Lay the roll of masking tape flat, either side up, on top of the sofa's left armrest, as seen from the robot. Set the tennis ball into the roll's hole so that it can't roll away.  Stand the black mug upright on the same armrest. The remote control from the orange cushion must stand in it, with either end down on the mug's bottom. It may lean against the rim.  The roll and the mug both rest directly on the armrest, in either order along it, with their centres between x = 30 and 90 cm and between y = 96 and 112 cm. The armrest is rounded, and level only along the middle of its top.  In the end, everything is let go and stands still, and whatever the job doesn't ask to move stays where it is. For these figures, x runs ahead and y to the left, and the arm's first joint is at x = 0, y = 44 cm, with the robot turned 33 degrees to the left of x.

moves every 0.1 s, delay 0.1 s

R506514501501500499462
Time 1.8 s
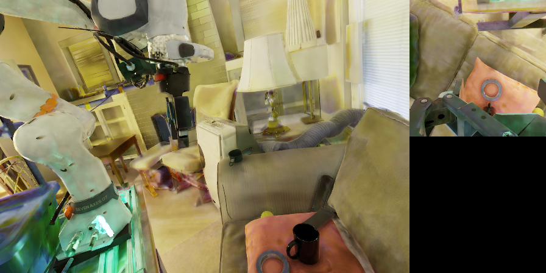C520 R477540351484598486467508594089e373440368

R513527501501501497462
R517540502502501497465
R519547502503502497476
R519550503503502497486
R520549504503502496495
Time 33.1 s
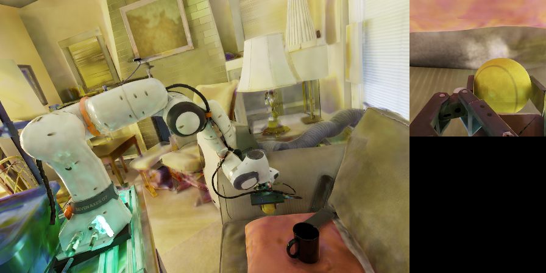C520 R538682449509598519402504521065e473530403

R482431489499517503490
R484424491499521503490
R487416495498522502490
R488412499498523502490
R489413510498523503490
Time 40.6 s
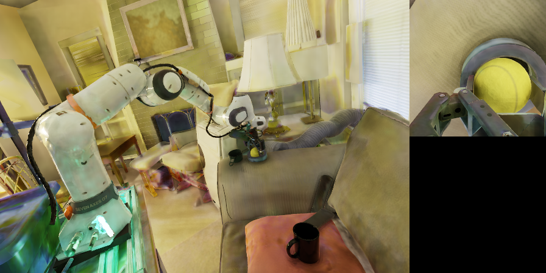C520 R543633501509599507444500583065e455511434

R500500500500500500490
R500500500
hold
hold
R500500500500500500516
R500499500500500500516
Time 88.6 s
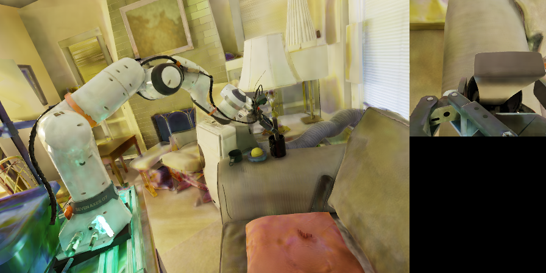C520 R574603496563576485478499402085e456504431

R478475505
R469462504
R462452502
R457447499
R454446495
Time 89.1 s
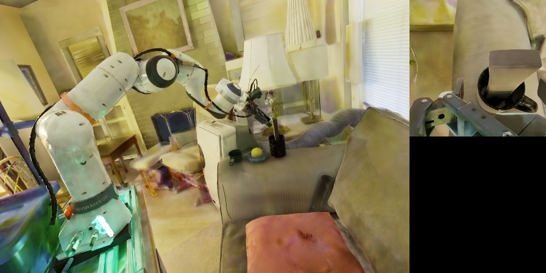C520 R569593502564576488479501402088e453497432

R452447493498502502500
R462464490498501502500
R472481487498501502500
R481495486498501502500
R488503486
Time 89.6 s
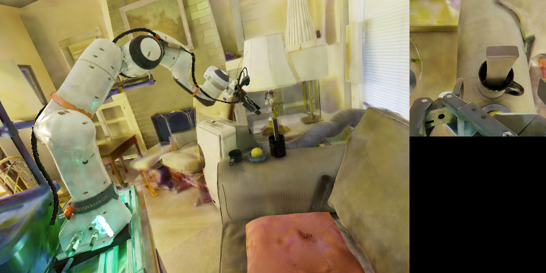C520 R559577504564576487479501402088e446481431

R491504489
R492502492
R493499494
R495496497
R497496499
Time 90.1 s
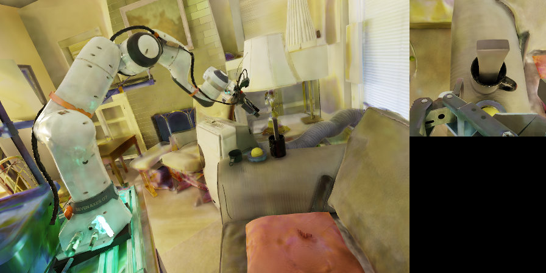C520 R557578501562577485478500403088e445479430

R499497500
hold
R502501501
R502502501
R502502501
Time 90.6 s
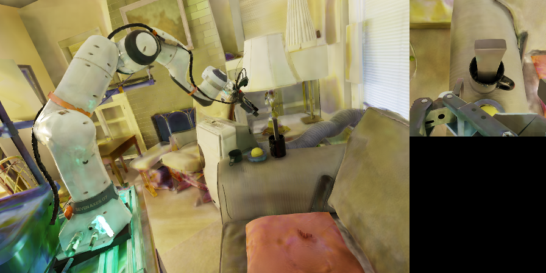C520 R556577500562577485478499402088e444478429

R502502502
R502502502
R502502502
R502502502
R502502502
R502502502
R502501502
R502501502
R502500502
R502500502
R502499502
hold
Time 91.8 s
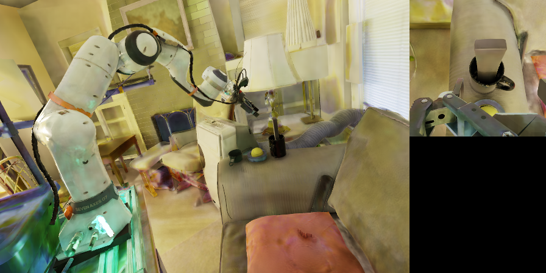C520 R556577500562577485478499402088e445478429

hold
hold
hold
hold
hold
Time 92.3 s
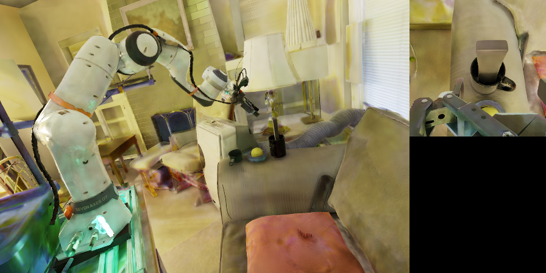C520 R556577501563577485478500402088e445478430

hold
hold
hold
hold
hold
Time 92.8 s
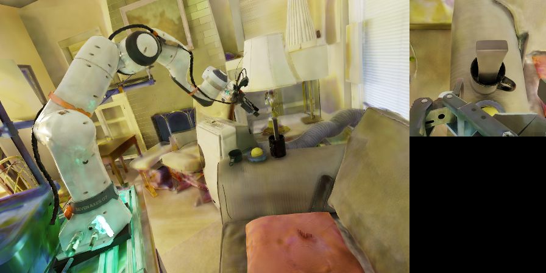C520 R556577501563577485478500402088e445478430

hold
hold
hold
hold
hold
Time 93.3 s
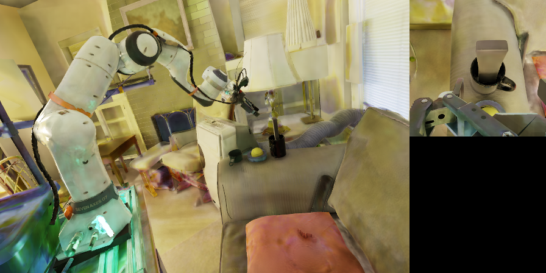C520 R556577501563577485478500402088e445478430

done
